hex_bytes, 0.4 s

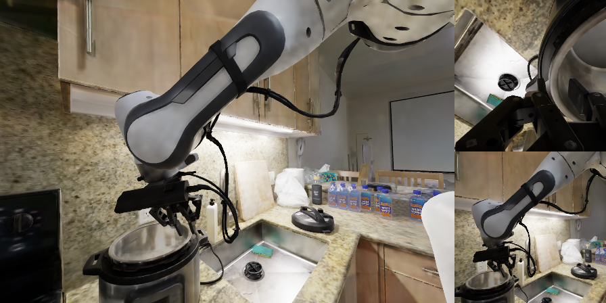R -113 200 424, 22 92 32, -98 21 7, 28. Camera 588, 0 -1 100, 100 2 0

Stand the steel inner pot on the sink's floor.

82E8048867FC800805A7F
